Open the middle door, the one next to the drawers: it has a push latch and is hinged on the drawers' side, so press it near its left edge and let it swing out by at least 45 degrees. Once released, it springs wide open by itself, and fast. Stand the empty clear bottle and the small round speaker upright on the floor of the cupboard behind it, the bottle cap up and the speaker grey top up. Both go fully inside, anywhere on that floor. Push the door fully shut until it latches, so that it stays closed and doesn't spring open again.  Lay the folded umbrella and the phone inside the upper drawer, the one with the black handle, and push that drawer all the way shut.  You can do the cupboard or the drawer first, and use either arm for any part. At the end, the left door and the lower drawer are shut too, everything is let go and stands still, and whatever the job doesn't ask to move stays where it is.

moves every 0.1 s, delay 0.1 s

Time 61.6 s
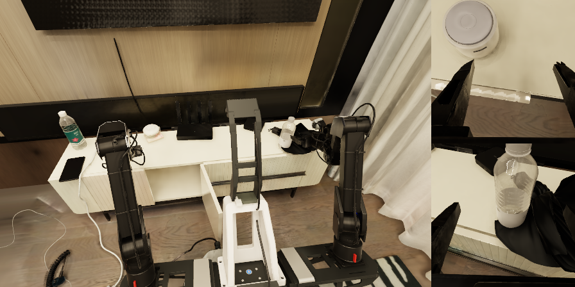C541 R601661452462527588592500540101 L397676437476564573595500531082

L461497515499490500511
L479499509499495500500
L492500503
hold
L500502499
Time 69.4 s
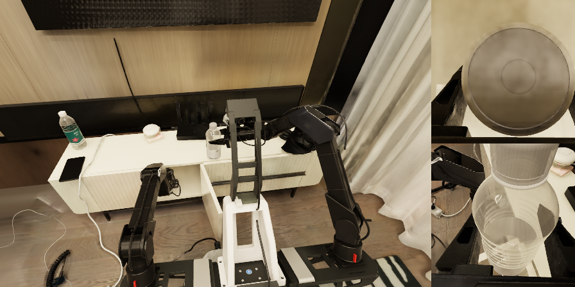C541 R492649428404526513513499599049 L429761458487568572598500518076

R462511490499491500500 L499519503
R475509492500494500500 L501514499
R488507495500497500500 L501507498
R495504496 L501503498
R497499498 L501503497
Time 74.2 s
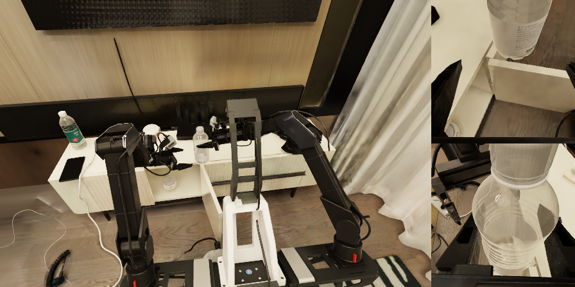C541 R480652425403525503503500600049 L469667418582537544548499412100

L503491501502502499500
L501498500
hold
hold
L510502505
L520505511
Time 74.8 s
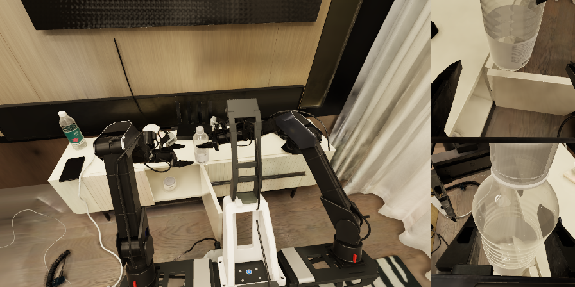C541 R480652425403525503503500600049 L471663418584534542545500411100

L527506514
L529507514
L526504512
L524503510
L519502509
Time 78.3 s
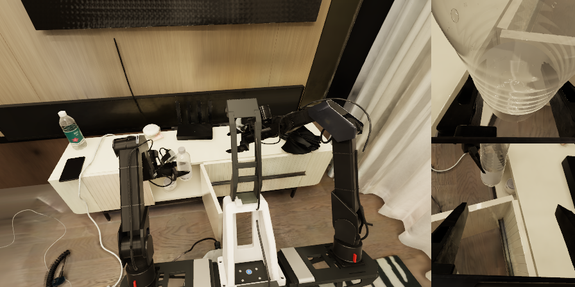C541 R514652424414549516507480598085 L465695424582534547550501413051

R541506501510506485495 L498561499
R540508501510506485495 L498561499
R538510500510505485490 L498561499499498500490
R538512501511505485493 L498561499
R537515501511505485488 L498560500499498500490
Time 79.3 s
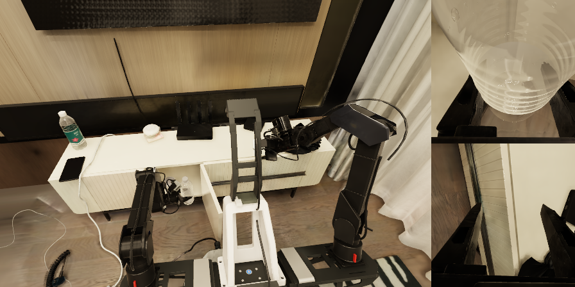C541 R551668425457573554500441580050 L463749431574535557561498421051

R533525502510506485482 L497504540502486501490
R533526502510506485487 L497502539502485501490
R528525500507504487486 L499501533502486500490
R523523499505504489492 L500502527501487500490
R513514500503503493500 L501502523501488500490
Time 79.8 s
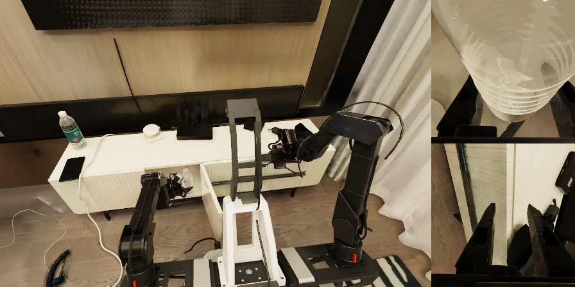C541 R563676427477570568491429570027 L461751447558535573578500438051

R506508498 L501501521501488499490
R502503500 L501501518500489499490
L501502515500491500490
L501504513501492500490
L500507511500493500490
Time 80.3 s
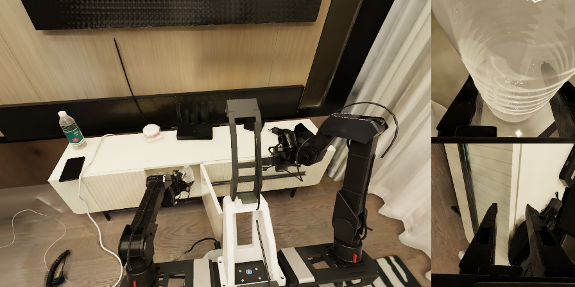C541 R565679426481570569490429569025 L461751457542534584589500455051

L501511506500495500490
L501511505500497500490
L500508502
L500503501
hold
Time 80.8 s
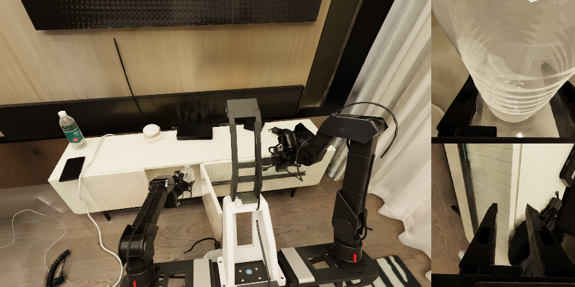C541 R565679426481570569490429569025 L461755460537534587592501461051

hold
L500501500500499500540
L500501500500499500540
L501501499500500500529
L500500500500500500509
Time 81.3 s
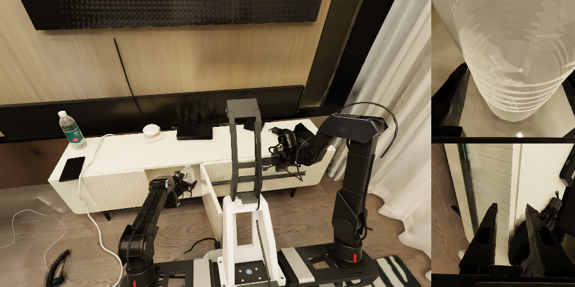C541 R565679426481570569490429569025 L461755460536534587592501461085

hold
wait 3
L495498489496501501500
L491497477493501503500
L485493461488501505500
L481488452485501507500
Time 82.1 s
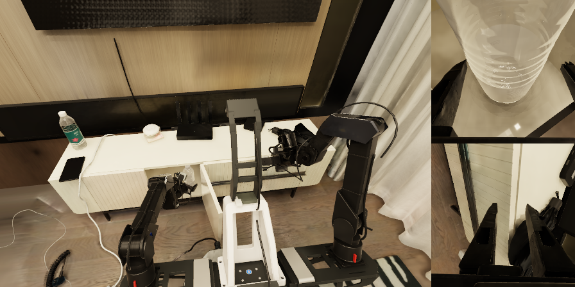C541 R566679426481570569490429569025 L460756453537541583592500460090

L483482447483500507500
L487477446483499507500
L496467453485497506486
L501458461487495505486
L510447474491494503475
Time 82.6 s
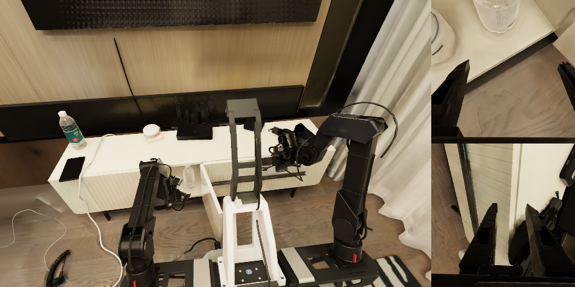C541 R566679426481570569490429569025 L454746429528566569593500463081

L516443481493493502481
L518441485494493501472
L518441486494493501481
L519442486495492501474
L522443486496492501482
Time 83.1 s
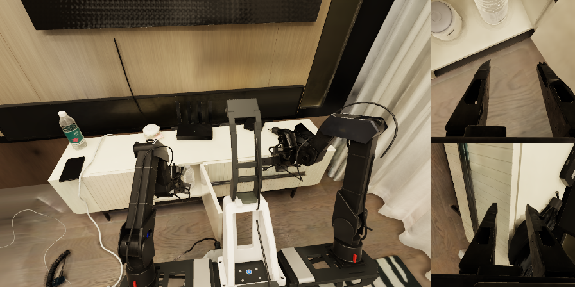C541 R566679426481570569490429569025 L460720420515576563597500478038

L529448483496493500479
L535451482497493500487
L542457481498493500488
L547460482499493499493
L552470482498493498495
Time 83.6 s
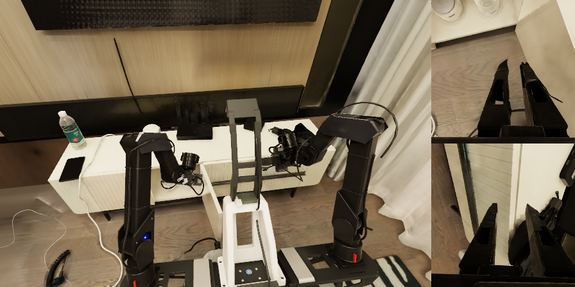C541 R566679426481570569490429569025 L475698410502581558600501496008

L556478483498493498500
L559492485497494499496
L561504485496495500500
L550509489497496501500
L540508492498497501500
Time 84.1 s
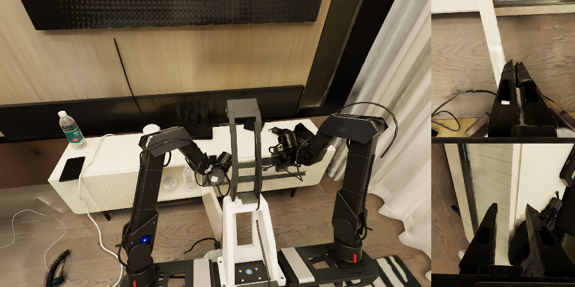C541 R566679426481570569490429569025 L500692402495584554599499512000

L521505496
L509501499
hold
hold
hold
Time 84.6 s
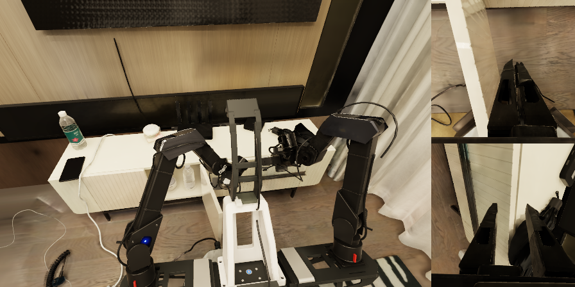C541 R566679426481570569490429569025 L508694400493585552599500514000

hold
L498512500
L497526500
L487537495
L480541491
L473526489
L470511488
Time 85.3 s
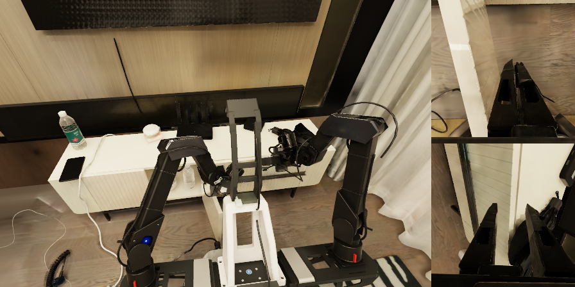C541 R566679426481570569490429569025 L504705399493584553599499514000

L462502487
L449502484499500503500
L433508480497499508500
L423513478495498511500
L421513482495498512500
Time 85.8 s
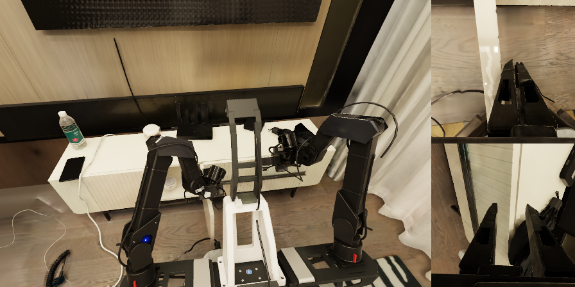C541 R566679426481570569490429569025 L493703396504582557598487512000

L420513484495497513500
L419513488495496512500
L417513490494494513500
L416512493495493514500
L419508499497492512500
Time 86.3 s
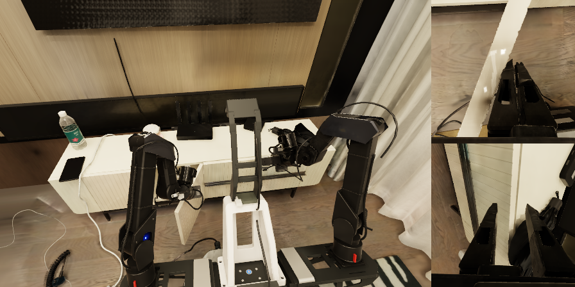C541 R566679426481570569490429569025 L469705396506582557599489506000

L424502510501491510500
L427497519505490509500
R496514499500503498500 L428495527508489510500
R491529498501506495500 L430493533511490509500
R482550493500507492500 L436490539513491509500
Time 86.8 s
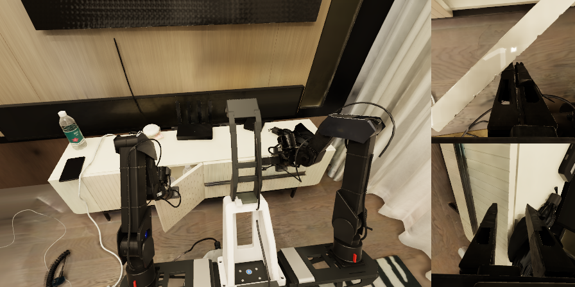C541 R566681428486568572492427568025 L446708399503583556600493506000

R477564489500508489500 L438489542514490509500
R475572487499508488500 L446487544515492508500
R474575486498508488500 L450486544515493508500
R477573494499509488500 L456484543514494508500
R479572501500510488500 L460483543514494508500
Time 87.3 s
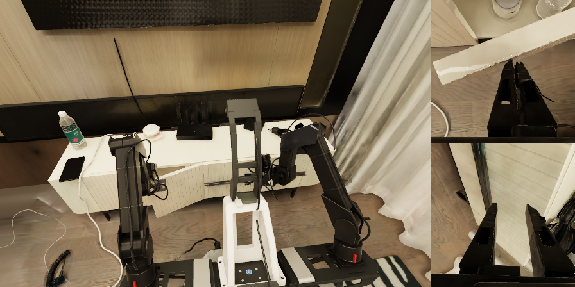C541 R559705427512565575492425566025 L430708412498576565599494509000

R486568514500511488500 L465482541513495507500
R490565522500510488500 L469481540513495506500
R496552523501509490500 L473480538513496506500
R500542521501508492500 L475479537512497506500
R501526510500504495500 L478479533511497506500
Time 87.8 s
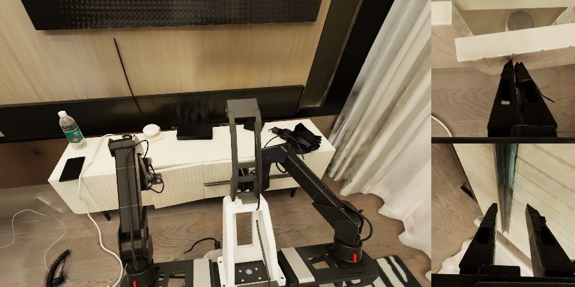C541 R553730437536558573491424564025 L423708423495571570599496511000

R501513502 L479478530511497505500
R500505498 L481478528511497505500
L481478527512497505500
L482478527512497505500
L482478527511497505500
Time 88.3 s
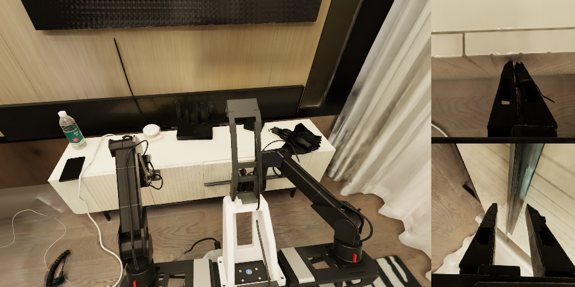C541 R554735438540557572490424565025 L420708428494569572599497512000

L484478524511498505500
L485477524511498505500
L485476524511498505500
L485476524512498505500
L485476524512498505500
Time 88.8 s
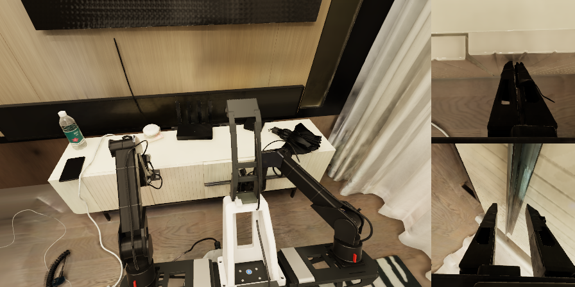C541 R553735438540556572490424565025 L420708428494570571599497512000

L485476524512498505500
L485475524512498505500
L485475524512498505500
R504505505 L487477512509498504500
R508509509 L488479500507498504500
R511512511 L487473488504498503500
R511513511 L488471478500499502500
R508511510 L484463480498500501540
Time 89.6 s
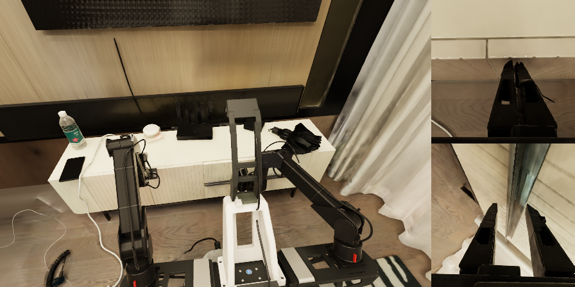C541 R555738442540556572490424565025 L416702426490567574599499514000

R507509509 L478454488498499501540
R505506506499500500476 L461455500503498502540
R503503502499500500476 L449465505505499502540
R502501500500500500489 L440487502502497502540
L437496502501497502540
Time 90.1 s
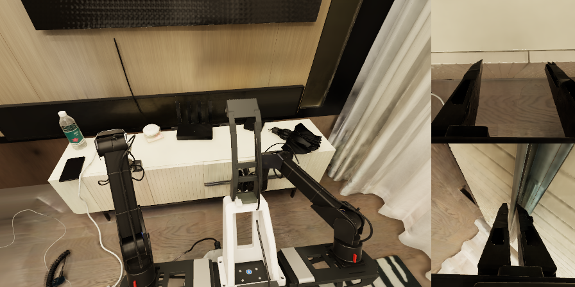C541 R557741444540557572490425565005 L402685423491566574599498514067

L437501503502497502526
L436501503502497502511
L438501503502497502500
L437500503502498502500
L438500503502498501500
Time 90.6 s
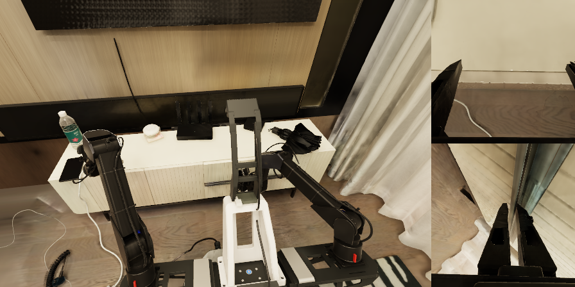C541 R557741444540557572490425565005 L373684425487563576599499517100

L437500502502497502500
L438500502502498502500
L438500502503498501500
L437500502503497501500
L438500502502498501500
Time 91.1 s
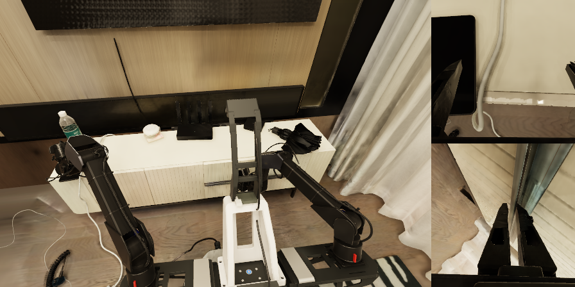C541 R557741444540557572490424565005 L344683428485560579598500519100

L445500502502498501500
L450499502502498502500
L471500500
L488500499
L498500499
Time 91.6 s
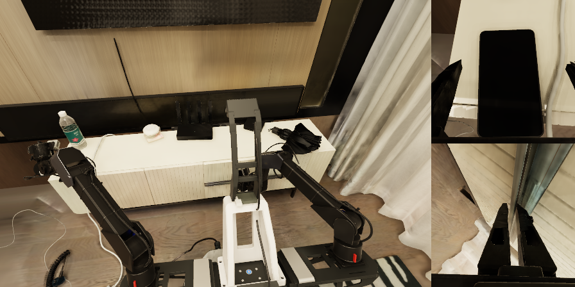C541 R557741444539557572490424565005 L323684429482558580598500522100

hold
hold
hold
R502500490 L498504502
R503500479 L497509505499499500500
R506501462 L498514507
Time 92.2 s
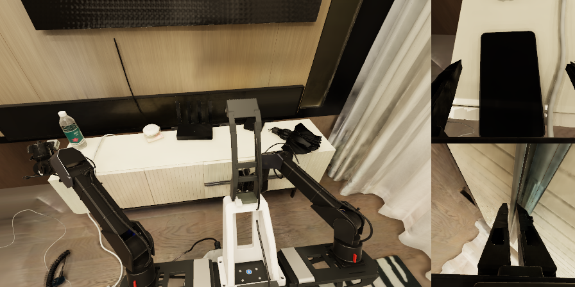C541 R557741442538557573491424564005 L322683430481557580597501522100

R508500452 L499517508498499498500
R508500447 L500517508
R508500446 L499515508
R508500448 L499516508499499500500
R508500450 L499516507
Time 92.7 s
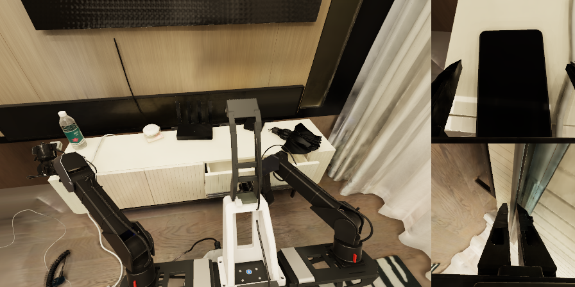C541 R560741423538557573492424564005 L321689433481559578597501524100

R507500455 L501515505
R507500457 L501513502
R506500461 L501512501
R506500464 L501512501
R505500469 L501511502
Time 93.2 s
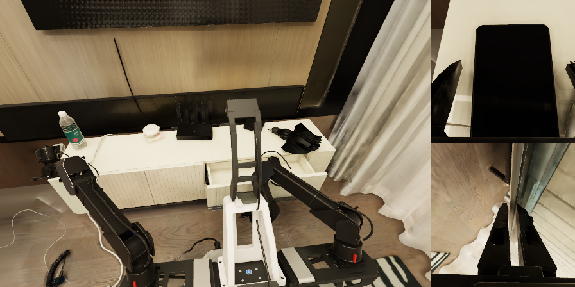C541 R563741405539557572492424564005 L321695434480559578597501524100

R504501472 L501511501
R504500476 L501510501
R503500479 L501509501
R502500486 L501507501499500499460
R501500491 L501504501499500499460
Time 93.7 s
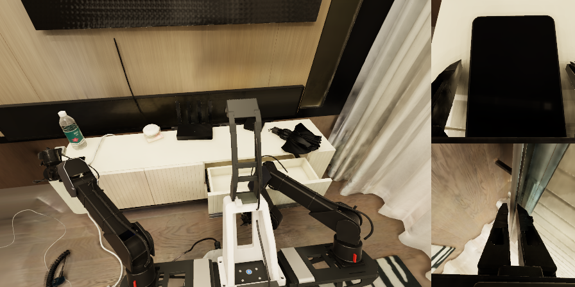C541 R564741396539557572493424564005 L321698435480560578597500524093

R501500494 L501502501500500500460
R501500494 L501502501500500500460
R501500494 L501502500499500500460
R501500494 L502490499
R501500495 L502479497
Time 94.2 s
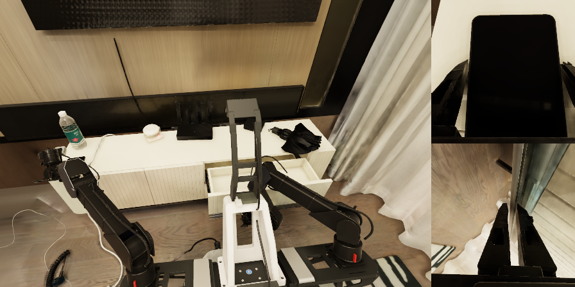C541 R564741395539557572492424564005 L321699435480560577597500525086

R500500497 L501471495
L498463495
L496469497502500503490
L497480500502501503490
L499492500
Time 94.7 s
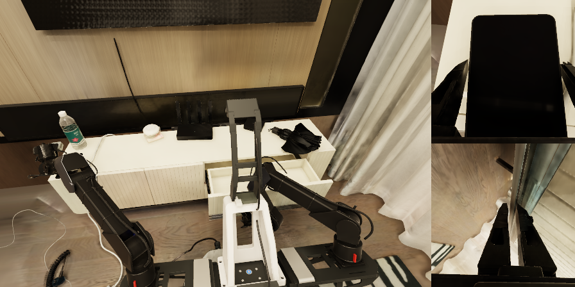C541 R565741395540557572491424564005 L322690433481561577597499525086

L498496499
L498495500
L498493501
L498493501
L499494500
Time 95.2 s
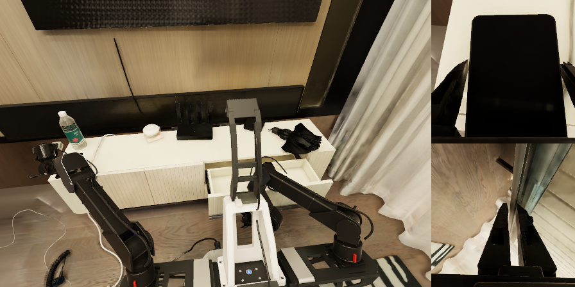C541 R565741395540557572491424564005 L322690433481561577597499525086

L499496500
L500498501
hold
hold
hold
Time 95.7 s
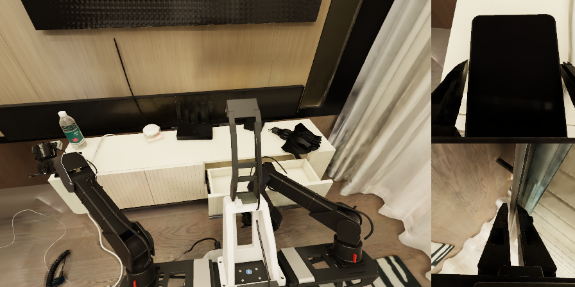C541 R565741395540557572491424564005 L322689433481560577597500524086

R500500500500500500522 L518499500500504500490
R500500500500500500522 L536498499500508500490
R499501501500500501516 L555495500500511499490
R497500502 L564494503500513499490
R504491495 L567495502500514498490
R511482488 L565496500500514498490
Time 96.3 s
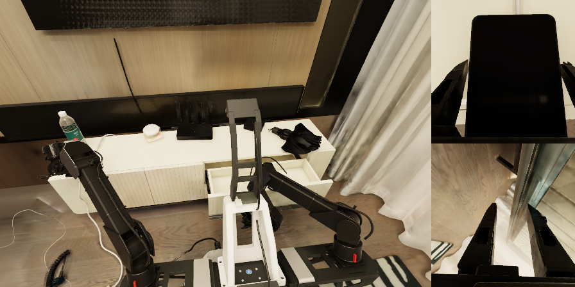C541 R566740393540557572490425565026 L345687432495560580600501505086

R518464488493498502500 L564497499499513499490
R519451493487495504500 L564497500499513499490
R520438503486495505500 L566495501500514498490
R518434509487497507500 L565495500500514498490
R512431514490499510500 L565496499500514499490
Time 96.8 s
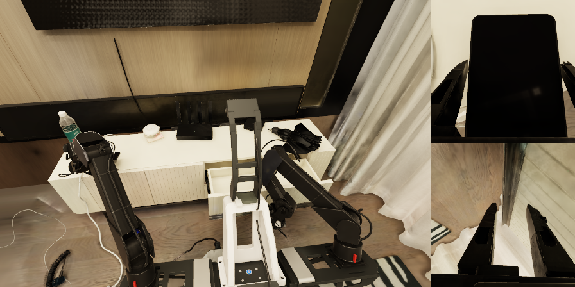C541 R576724388535570562485439578026 L372685431512561579599501485086

R509427517492500514500 L566496499500514499490
R500422523497502520500 L566496499500514498490
R495417528501504525500 L565496499500514499490
R493416536504506529540 L565497499500514499490
R494415542505507532540 L566497498499514498490
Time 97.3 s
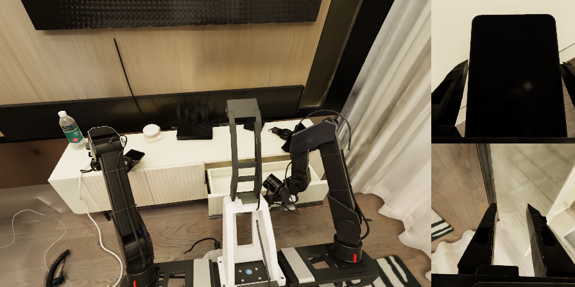C541 R578702392522582553492448585033 L402683431530560574592501462086

R506425553507508533540 L566498497499514498490
R517436562508508532540 L566498497499514499490
R533451567509510527529 L567499497499515499490
R543466565509512520512 L567499497500515498490
R545479561506510517500 L566500496500515498490
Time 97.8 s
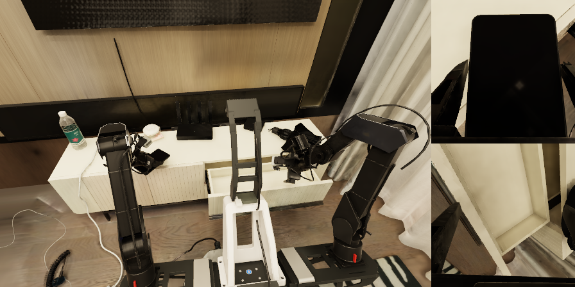C541 R580679413484582554521449583100 L432682430546561565581501442086

R544484560505509516500 L566501495499515499490
R544489559503509515500 L567501494499515499490
R543492557502508515500 L567501494500515498490
R542494557501507515500 L567502494500515498490
R541495555500506516500 L567504494499516499490
